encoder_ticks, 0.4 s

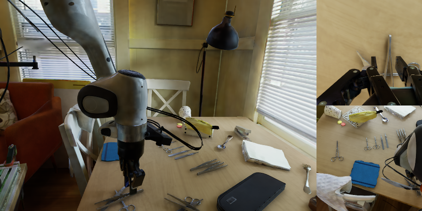R joints 16 17 -23 -149 28 163 143, 412 -89 30, -1 2 -100, 8 -100 -3, 31. Camera 252 -579 432, 43 86 -27, 90 -44 3
2227,2244,1782,350,2363,3899,3673,31

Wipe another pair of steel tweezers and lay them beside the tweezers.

2193,2293,1821,373,2399,3932,3625,31
